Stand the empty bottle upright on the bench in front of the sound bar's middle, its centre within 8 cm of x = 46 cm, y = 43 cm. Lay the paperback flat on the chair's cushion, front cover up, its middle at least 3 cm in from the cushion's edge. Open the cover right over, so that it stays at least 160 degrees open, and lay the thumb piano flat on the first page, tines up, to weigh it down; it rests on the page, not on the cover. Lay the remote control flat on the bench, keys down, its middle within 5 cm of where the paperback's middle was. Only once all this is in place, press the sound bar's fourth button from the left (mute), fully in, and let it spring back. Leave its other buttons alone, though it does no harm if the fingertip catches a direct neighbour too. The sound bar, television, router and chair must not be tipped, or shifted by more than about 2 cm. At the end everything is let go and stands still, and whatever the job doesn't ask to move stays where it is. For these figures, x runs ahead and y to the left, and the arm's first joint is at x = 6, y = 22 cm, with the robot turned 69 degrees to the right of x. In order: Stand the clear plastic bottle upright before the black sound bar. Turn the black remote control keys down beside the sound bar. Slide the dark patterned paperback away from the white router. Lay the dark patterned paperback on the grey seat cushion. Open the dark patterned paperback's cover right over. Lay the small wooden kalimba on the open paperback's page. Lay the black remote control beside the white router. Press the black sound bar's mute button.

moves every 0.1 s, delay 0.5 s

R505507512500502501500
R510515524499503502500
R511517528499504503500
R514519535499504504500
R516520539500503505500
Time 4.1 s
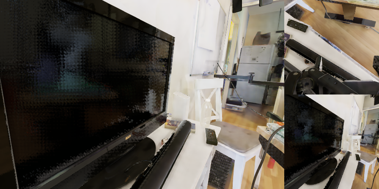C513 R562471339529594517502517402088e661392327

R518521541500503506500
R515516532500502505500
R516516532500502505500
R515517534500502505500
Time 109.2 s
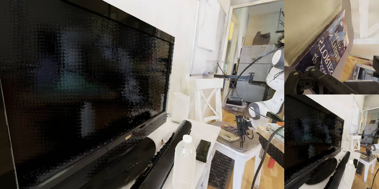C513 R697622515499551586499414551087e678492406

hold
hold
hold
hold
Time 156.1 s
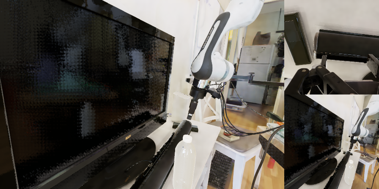C513 R564571425485599507461500408072e612415374

R479498474496504496487
R479500474496504495487
R476500471496505494491
R479501479497503495500
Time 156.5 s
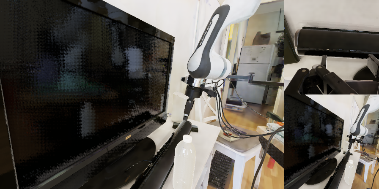C513 R558569418489599505458500409072e607413367

R477502477497503495486
R476504476497502495486
R473506473497502494489
R479506481498502495500
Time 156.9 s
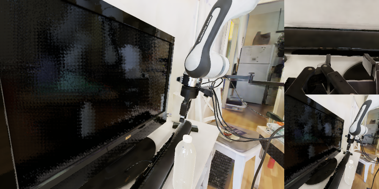C513 R550568407492600503455499411059e602412359

R477509480498502495483
R476511479498502494483
R472514476498502493487
R478513484499501494500
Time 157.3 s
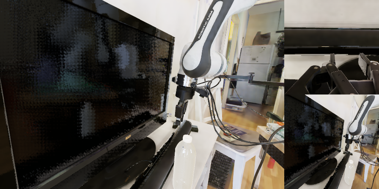C513 R544568398494600501453498412044e600412354

R476514483500501494483
R478515484500501493482e478518485
R478514483500502493486
R478514485500501494500
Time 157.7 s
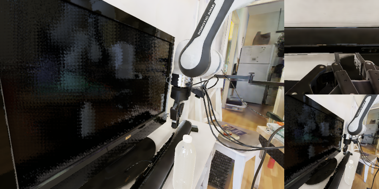C513 R537567389496600499452497412027e597413349

R483513490500501494500
R486513494500501495490
R489512498500502495490
R490511499500502495493
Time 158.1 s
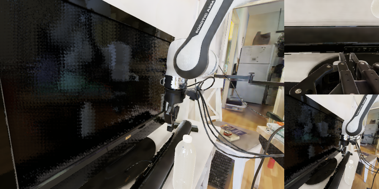C513 R530569380499600498452498412010e594415344

R491511499500501495500
R491510499500501495500
R492510499500501495500
R492510499500501495500
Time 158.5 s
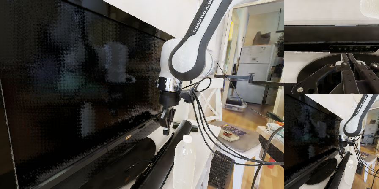C513 R526570376500600498452498413000e591416341

R493511500501501495500
R495511502501501495500
R497510504501501495500
R498510506501500495500
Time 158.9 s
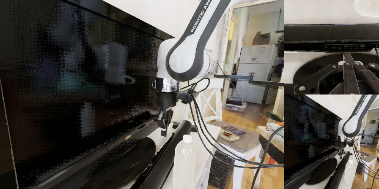C513 R524570373501600497451497413000e590417340

R499509507501500496500
R499509507501500496500
R499509506501501496500
R498508505501501496500
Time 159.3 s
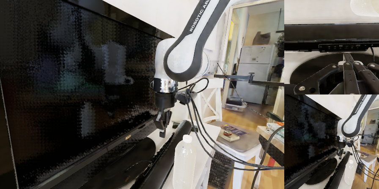C513 R523570372501600497451498413000e590418339

R498507504
R498504502
hold
hold
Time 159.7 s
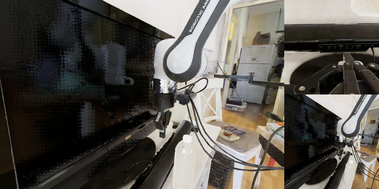C513 R523571372503600497451499413000e589419339

R501498499
R501497499
R502498499
R502498499
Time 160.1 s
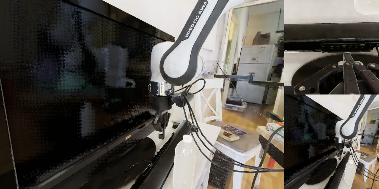C513 R522573374505600498450501413000e587421339

R502498499
R502498499
R502498499
R502498499
R502506499
R502513499
R502514499
R501519499
R500521499
R497518500
R495516500
R492514501500500504500
R491513502500500504500
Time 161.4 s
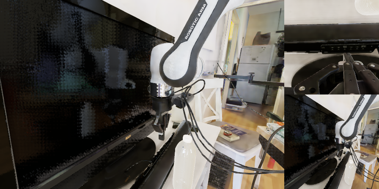C513 R524575373507600498450502413000e586422339

R491514502500500504500
R491514502500500504500
R490515502500500504500
R490515502500500504500
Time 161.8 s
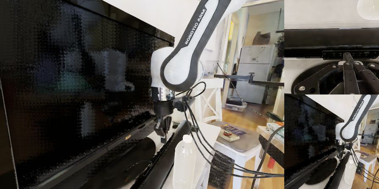C513 R525577373508600498451502413000e585423339

R490515502499500504500
R490515502499500504500
R490514503499500504500
R490514503500500504500
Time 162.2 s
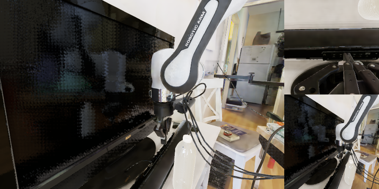C513 R525579373508600498451502413000e585424339

R490514502500499504500
R490513502500499504500
R490512502500499504500
R490511502500499504500
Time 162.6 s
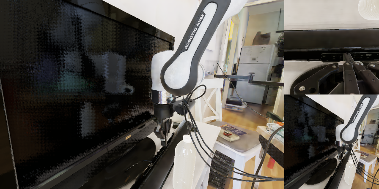C513 R525580373508600498450502413000e584425340

R490510502500499504500
R490510502499499504500
R490509502499499504500
R492509502
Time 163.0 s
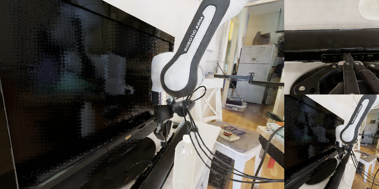C513 R525581373508600498450502413000e584426340

R495509502
R498508501
R500507501
R501506500
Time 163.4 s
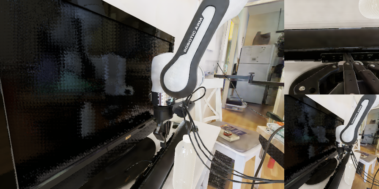C513 R524581373506600497450500413000e583426341

R503504499
R504504498
R504503498
R504503498
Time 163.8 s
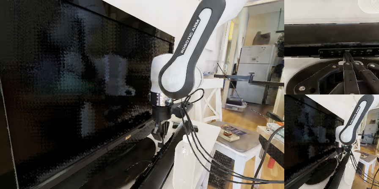C513 R522582374504600497451500413000e583427342

R504503498
R504503498
R505503498
R504503498
R504503498
R505504498
R505504498
R505505497
R506505497
R506505497
R506505497
R506505497
R506505497
R506505497
R506505497
R506505497
R506505497
R506505497
R506505497
R506505497
R506505497
R506505497
R505488498
R505471499
R510449501500500498515
R515427502500500498515
R526412501500500498539
R525426497500501499530
R534426495499502499527
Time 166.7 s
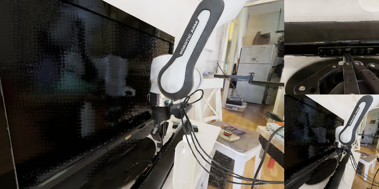C513 R521583374503600497451499413000e584426341

R541428494499502498540
R546423495499502498539
R538438493499503498540
R535443491499503499538
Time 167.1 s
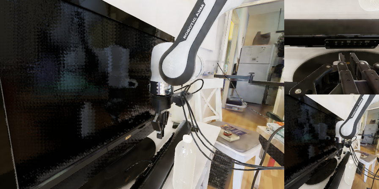C513 R523567377503600498452500412022e590418340

R533448491499502499529
R528462491499502499520
R522472491499502499511
R517481492
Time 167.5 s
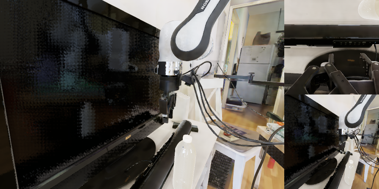C513 R530551378504600499452501412059e603407339

R514487493499502498500
R512489494500502498500
R511489494500502498500
R509489495
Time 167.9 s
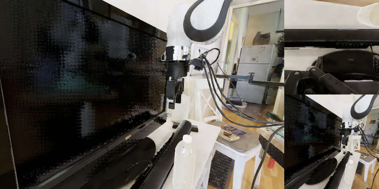C513 R535541378503600498452500412088e613400340

R506491496
R504494498
R502498500
hold
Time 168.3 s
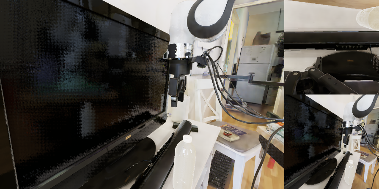C513 R537540377504600498451501413088e616399340

R499503501
R498503501
R498502501
R498502501
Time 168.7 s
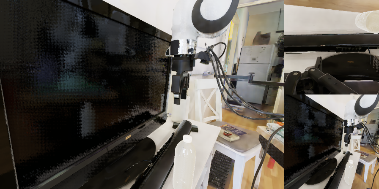C513 R539537376504600497450500413088e619397340

R498502501
R498502501
R498502501
R498502501
R497502502
R497501502
R496500502
R496500501
R497500501
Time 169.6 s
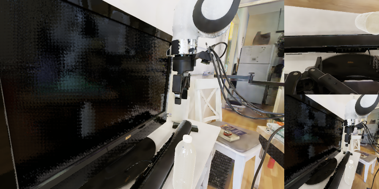C513 R539538376505600497451500413088e619397340

hold
hold
hold
hold
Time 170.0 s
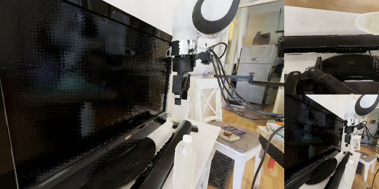C513 R539538376505600498451500413088e619398340

hold
hold
hold
hold
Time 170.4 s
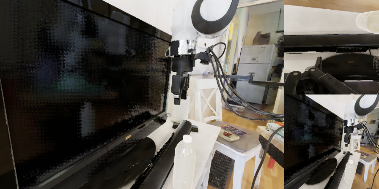C513 R539538377505600498451501413088e618398340

hold
hold
hold
hold
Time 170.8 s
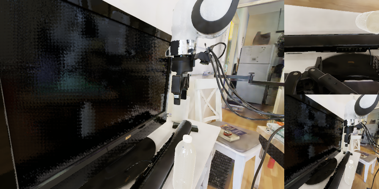C513 R538538376505600498451501413088e618398340

hold
hold
hold
hold
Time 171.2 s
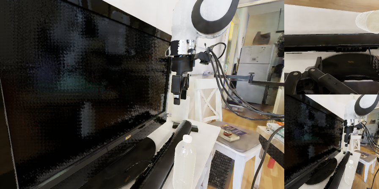C513 R538538376505600498451501413088e618398340

done
